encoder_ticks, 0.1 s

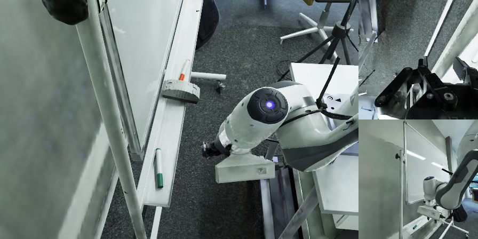R joints 95 31 -60 -139 14 152 103, 450 195 126, 18 -31 -93, 97 23 10, 50. Camera 513 692 846, 6 -65 -76, -100 -9 0
3129,2405,1366,464,2209,3778,3222,50

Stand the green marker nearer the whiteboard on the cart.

2977,2356,1473,470,2284,3868,3116,50
